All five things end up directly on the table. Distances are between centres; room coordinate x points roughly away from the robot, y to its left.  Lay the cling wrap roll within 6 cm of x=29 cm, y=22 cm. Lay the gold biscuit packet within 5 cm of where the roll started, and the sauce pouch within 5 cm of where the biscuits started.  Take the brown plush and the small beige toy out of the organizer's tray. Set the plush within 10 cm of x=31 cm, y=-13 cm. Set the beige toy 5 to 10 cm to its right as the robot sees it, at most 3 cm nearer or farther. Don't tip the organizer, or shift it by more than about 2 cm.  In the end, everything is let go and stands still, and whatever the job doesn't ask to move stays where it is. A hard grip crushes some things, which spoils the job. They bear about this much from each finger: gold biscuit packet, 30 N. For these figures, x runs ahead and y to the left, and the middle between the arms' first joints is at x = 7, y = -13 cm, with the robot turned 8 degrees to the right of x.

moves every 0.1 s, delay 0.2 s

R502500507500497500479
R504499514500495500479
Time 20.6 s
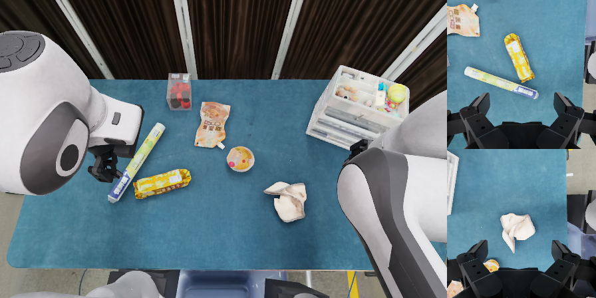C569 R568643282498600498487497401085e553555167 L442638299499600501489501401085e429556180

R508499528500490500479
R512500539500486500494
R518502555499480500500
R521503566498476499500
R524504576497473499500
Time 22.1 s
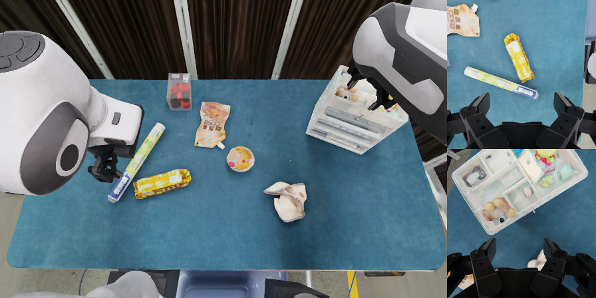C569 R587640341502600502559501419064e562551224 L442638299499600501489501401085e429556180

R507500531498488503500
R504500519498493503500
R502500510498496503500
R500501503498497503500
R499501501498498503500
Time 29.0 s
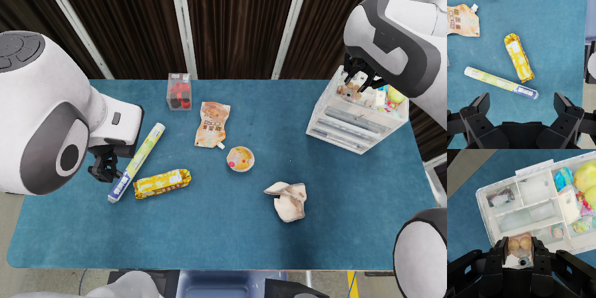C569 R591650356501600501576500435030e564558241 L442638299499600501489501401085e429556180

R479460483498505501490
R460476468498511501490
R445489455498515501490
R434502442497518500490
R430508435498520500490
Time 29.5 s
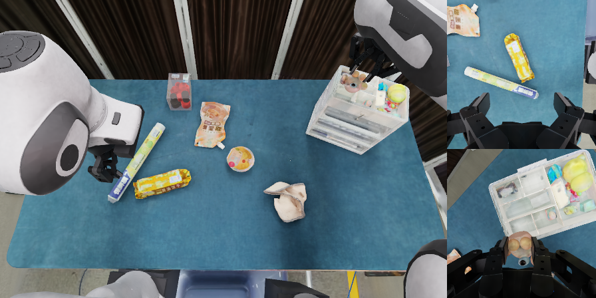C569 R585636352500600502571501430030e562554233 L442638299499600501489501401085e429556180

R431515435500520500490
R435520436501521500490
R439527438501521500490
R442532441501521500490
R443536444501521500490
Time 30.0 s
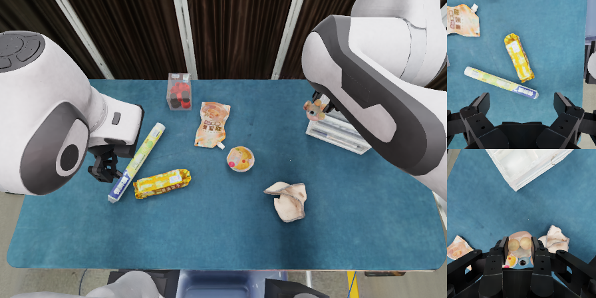C569 R558640331500600499552499415030e558549216 L442638299499600501489501401085e429556180

R443538446501521500490
R442539447501521501490
R441538448501522502490
R440537449501522503490
R439536449501523503490
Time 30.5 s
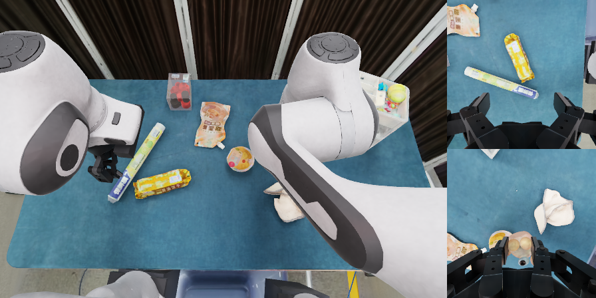C569 R536655311503600499529499404030e555547203 L442638299499600501489501401085e429556180

R438535450501523503490
R438535450500523504490
R439535452500522504490
R441536455500522504490
R449537463500517503490
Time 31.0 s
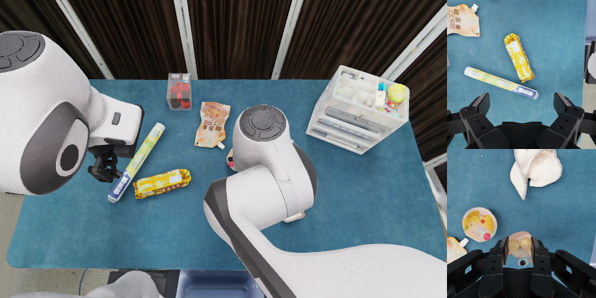C569 R514671292503600500503500400030e552547198 L442638299499600501489501401085e429556180

R454540470499513503490
R462545479497509504490
R468551485496506504490
R476550492496504503490
R483548498496503502490
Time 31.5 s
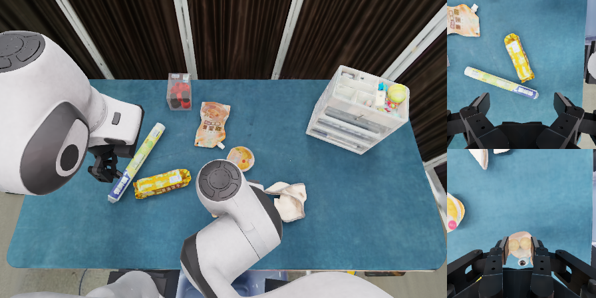C569 R499685277502600503488504401029e548548201 L442638299499600501489501401085e429556180

R487540502496503502490
R490532505497503502490
R492522508498503502490
R492515510498503502490
R493511511498503501490
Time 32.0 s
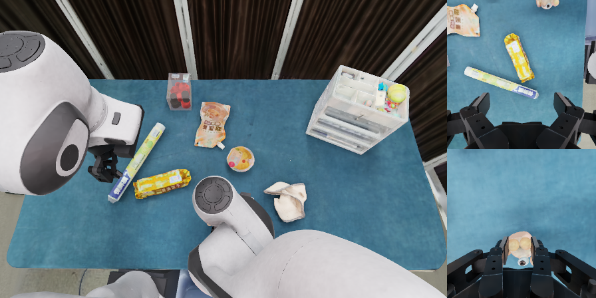C569 R495700273501600501487502401029e544550217 L442638299499600501489501401085e429556180

R493509511499503501490
R493507512499503501490
R493506511498503501490
R493505511498503501490
R493504511498502501490
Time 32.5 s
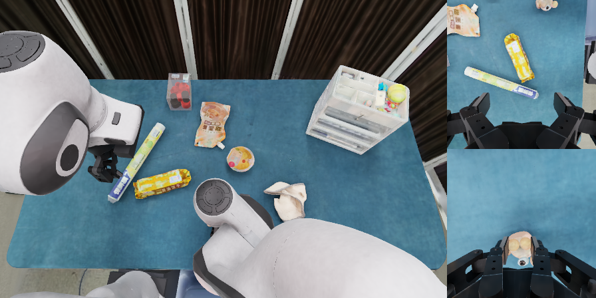C569 R495702273501600501487502401029e543551221 L442638299499600501489501401085e429556180

R493503511498502501490
R493503511498502501490
R494504509498502501490
R496504506
R499503503
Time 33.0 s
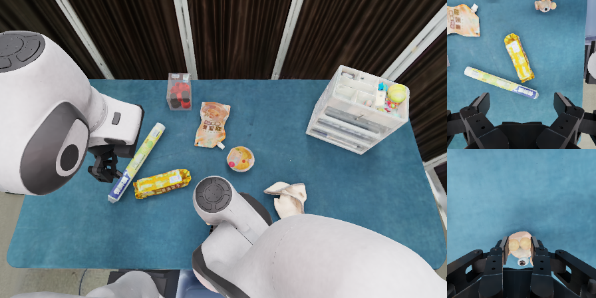C569 R494703275500600501486501401029e543551223 L442638299499600501489501401085e429556180

hold
R501499499
R502497498
R502497498
R502497498
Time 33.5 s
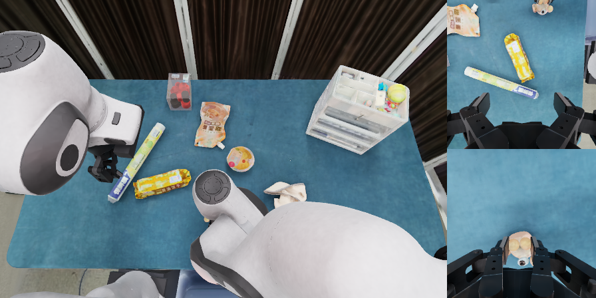C569 R493704276500600499484499401029e543552226 L442638299499600501489501401085e429556180

R501497498
R501497498
R501497498
R501497498
R501497499
R501497499
R501498499
R501499498
R501500498
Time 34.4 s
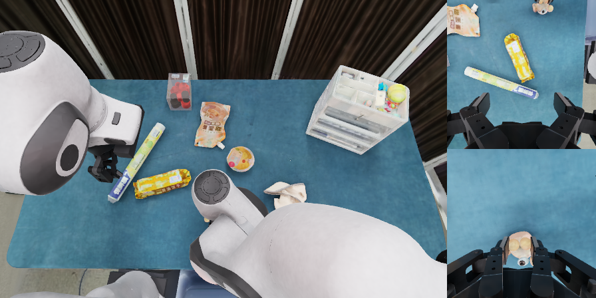C569 R493704276500600499484499401029e543552226 L442638299499600501489501401085e429556180

hold
hold
hold
hold
hold
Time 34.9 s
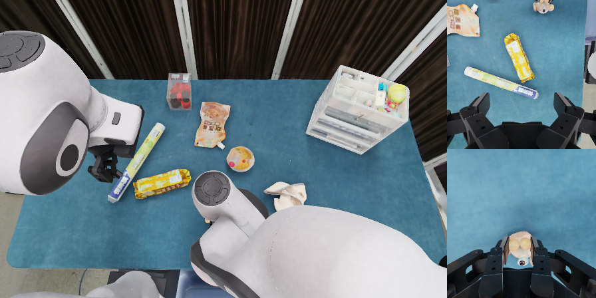C569 R494704276501600499485499401028e543552225 L442638299499600501489501401085e429556180

R499500501501500501532
R499500501501501501532
R499500501501501501532
R499500501500501501524
R500500500500501500512
hold
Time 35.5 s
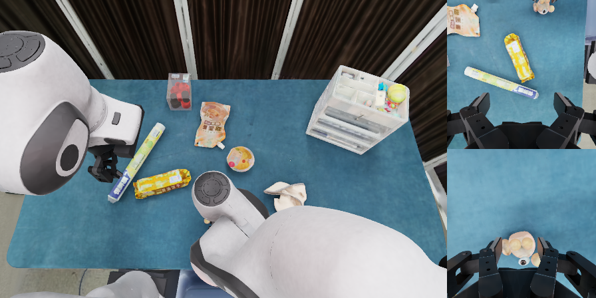C569 R494703276500600500485500401054e543552225 L442638299499600501489501401085e429556180

hold
hold
hold
hold
hold
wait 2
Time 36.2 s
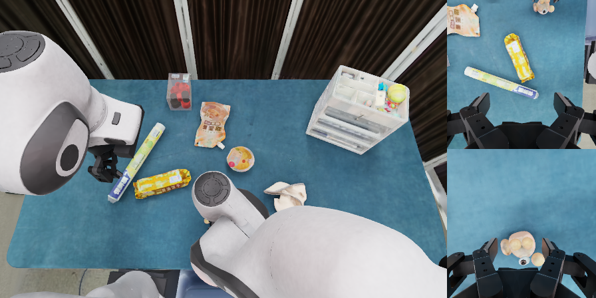C569 R494703276500600500484500401060e543552224 L442638299499600501489501401085e429556180

R500501500
R500492500
R500483500
R503464502
R506448502
R519435510500497499460
R530428517501498499460
R546433527502499499460
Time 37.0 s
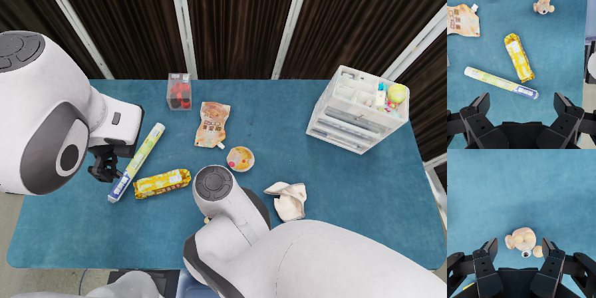C569 R494696277500600499482499402060e545550216 L442638299499600501489501401085e429556180

R559443535502501500475
R567453540501502500490
R571461542500503500500
R571464543499503500500
R570464545499503499500
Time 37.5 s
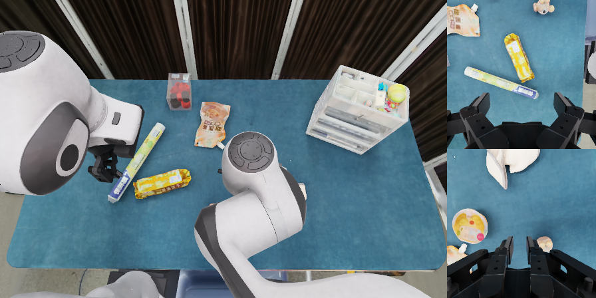C569 R512673288500600504479504402019e552548194 L442638299499600501489501401085e429556180

R570462547499502498500
R570461547500502497500
R571461547500501497500
R571462547499501497500
R573465548499502497500
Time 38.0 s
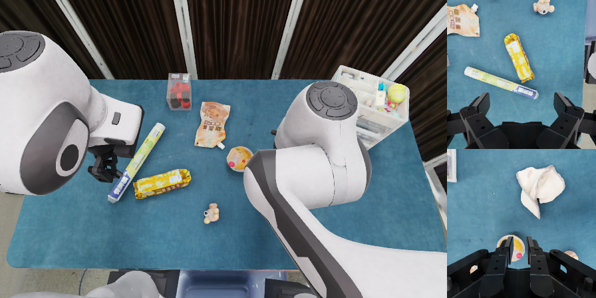C569 R538659304500600507472507404019e554548192 L442638299499600501489501401085e429556180

R574468551498502497500
R575475553498502497500
R577480555497502497500
R579488557497502497500
R581493558497502497500
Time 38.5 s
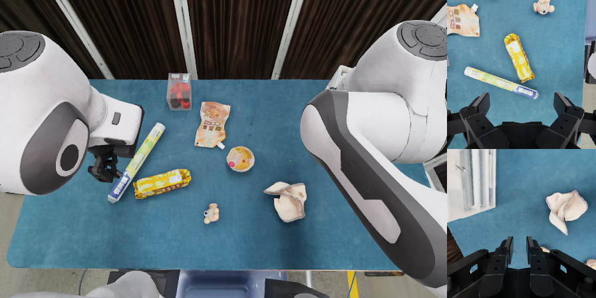C569 R563643320501599512466512407019e556547197 L442638299499600501489501401085e429556180

R580500558497501497500
R580505557496501497500
R570514550496500497500
R561522544495500498500
R542531531495499498500
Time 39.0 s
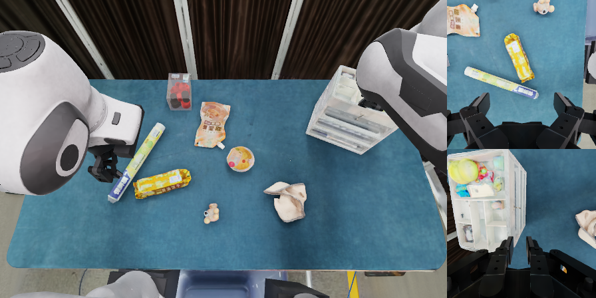C569 R590638337503599515460515410019e561548214 L442638299499600501489501401085e429556180

R528536522496498499500
R516534514497497499500
R511529510498497499500
R509520507498497499500
R509513505499497499500
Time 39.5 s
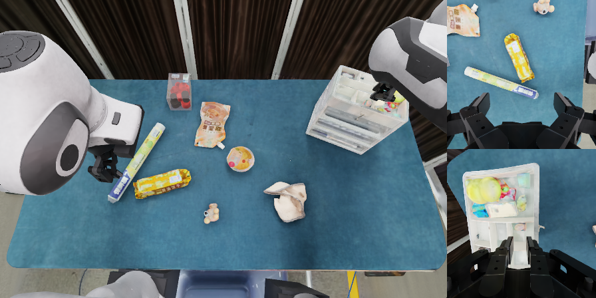C569 R601646346504599512458513410019e565552227 L442638299499600501489501401085e429556180

R509510505499497499500
R509509505499497499500
R509509504499497499500
R508509504499497499500
R508509504
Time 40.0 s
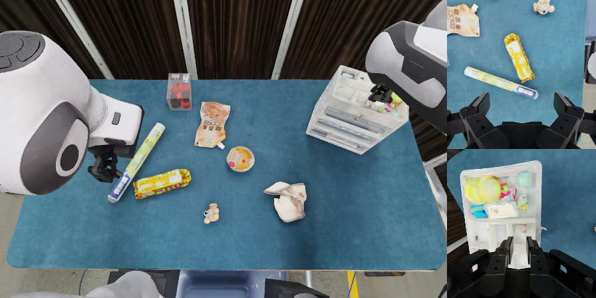C569 R601648346505599512459513410019e565552229 L442638299499600501489501401085e429556180

R507507504
R504504504
R502500504
R500498503
R499497501
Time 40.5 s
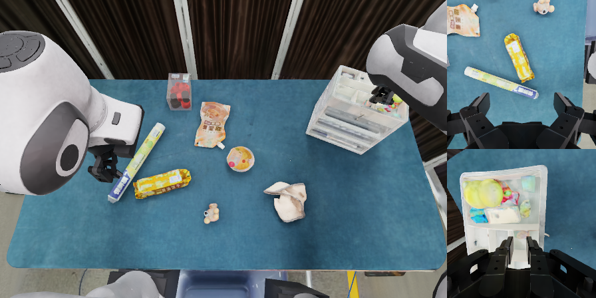C569 R603651347505599511461512409019e566553231 L442638299499600501489501401085e429556180

R499498498
R500499497
R500500497
R500500497
R499500497
R499500497
R499500497
R499500497
R499500497
R499500497
R499499498
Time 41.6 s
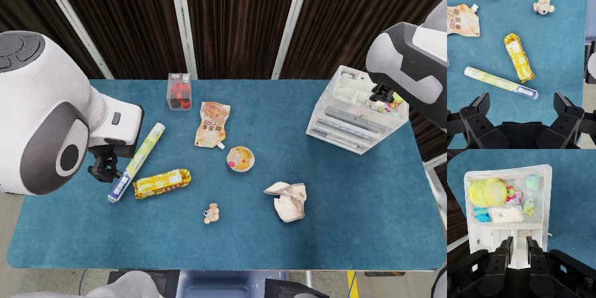C569 R603650348505599512461513409019e566553231 L442638299499600501489501401085e429556180

R499499498
R499499498
R499502498
R498505498
R498508498
R498510499
R498510500
R498511502
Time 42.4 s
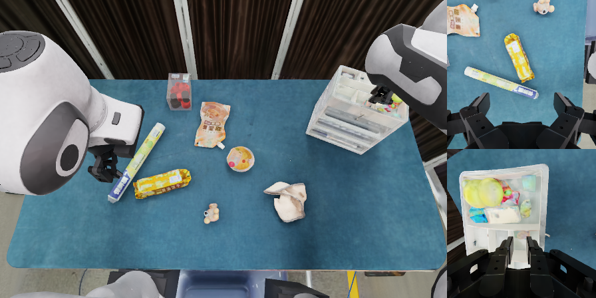C569 R603652347505599510461511409019e566553231 L442638299499600501489501401085e429556180

R498508504
R499506505
R500504506
R500503506
R500503506
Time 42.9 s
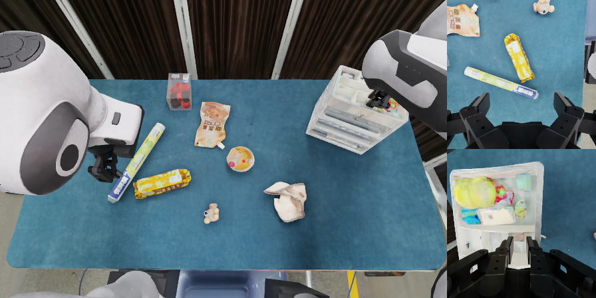C569 R603654345504599509461510409019e566553231 L442638299499600501489501401085e429556180

R500503506
R500503505
R500503504
R500502503
R500501502
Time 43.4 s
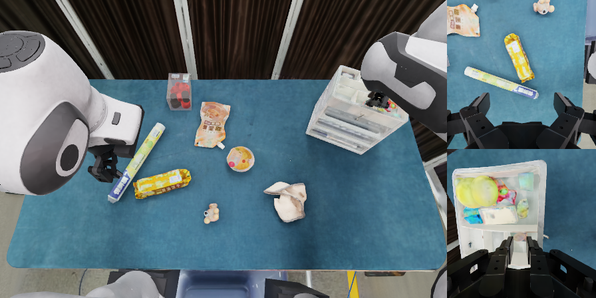C569 R603654346505599511461512409019e566553231 L442638299499600501489501401085e429556180

R500501502
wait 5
R501501501
R501502501
R501504501
R501505501
R501505501
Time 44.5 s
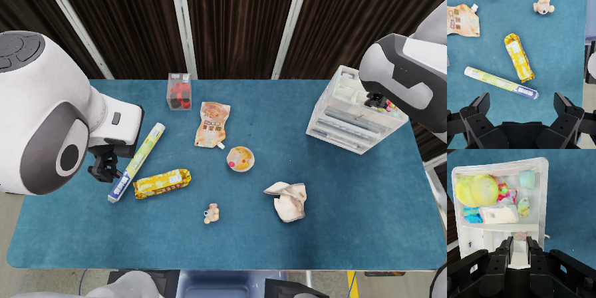C569 R602655347505599511461512409019e566554232 L442638299499600501489501401085e429556180

R501506500
R500504500
R500503499
R500502499
R500502498
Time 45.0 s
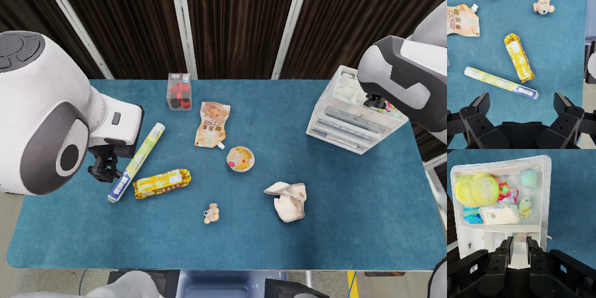C569 R603657347505599512461513409019e566554233 L442638299499600501489501401085e429556180

R500502498
R500502498
R500502498
R500502498
R500502498
R500502498
R500502498
R500502498
R500502498
R500502498
R500502498
R500502498
R500502498
R499502498499499501494
R498502497499499501494
R498502497499499501494
R499500498
R499500498
R499500498
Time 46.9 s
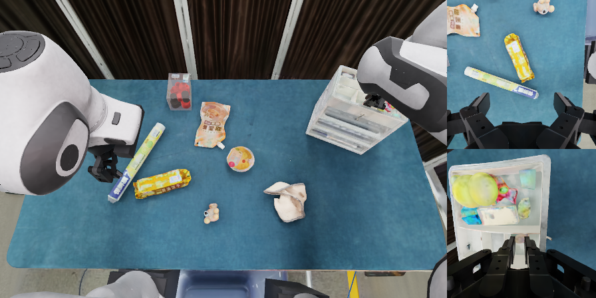C569 R603657347505599511461512409014e566554233 L442638299499600501489501401085e429556180

R499500498500499500487
R499500498500499500487
R499500498500499500487
R499500498
R499500498
R499500498
R499500498
R499500498
R499500498
R499500498
R499500498
R499500498
R499500498
R499500498
R499500498
R499500498
R499500498
R499500498
R499500498
R499497498
R499494498
R499494498
R499494498
R499494498
R499494498
R497494499
R494495500
R492495501
R489496502
R487496503
R485497504
R487497504
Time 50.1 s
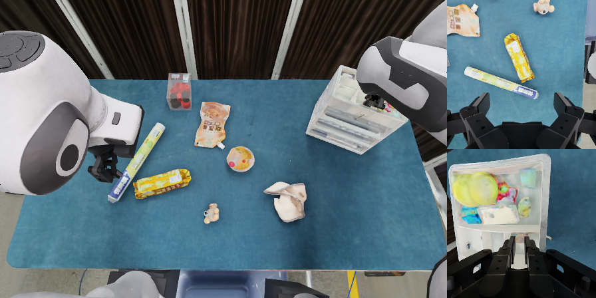C569 R602657347505599511461512409013e566554233 L442638299499600501489501401085e429556180

R490497503
R492497502
R493497502
R493497502
R494497502
R494497502
R495497501
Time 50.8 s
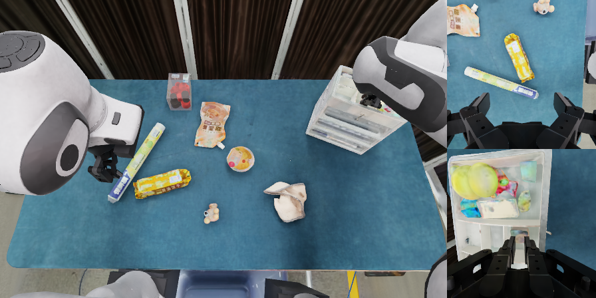C569 R600657348505599511462512408013e566554233 L442638299499600501489501401085e429556180

R497497501
R499497500
R500497500
R501497500
R501497500500500500514
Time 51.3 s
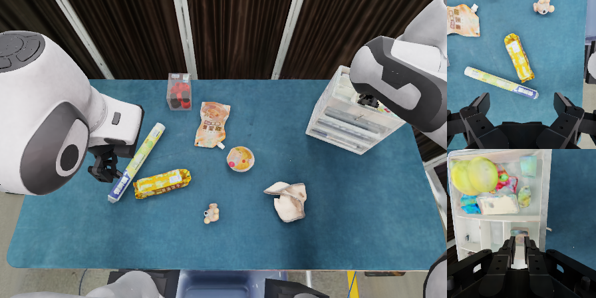C569 R598657348505599511462512408013e566554233 L442638299499600501489501401085e429556180

R501497500500500500506
R501497500500500500506
R501497499
R501498500
R501498499
